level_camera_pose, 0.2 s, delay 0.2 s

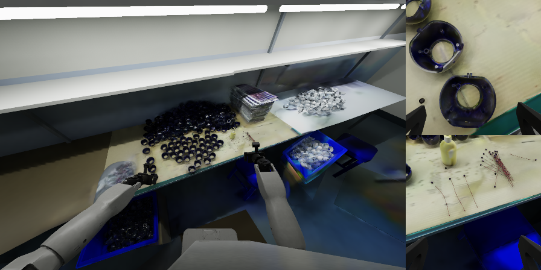R 354 716 442, 9 60 79, 99 -13 -2, 89. L -387 848 317, 8 86 51, 99 -1 -13, 89. Base. Camera 913, 0 76 65, 100 0 0
R589679361509560579599487498089 L403712329508586551599499487089 B500500500

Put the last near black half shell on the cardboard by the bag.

L401695326507586551599500487090
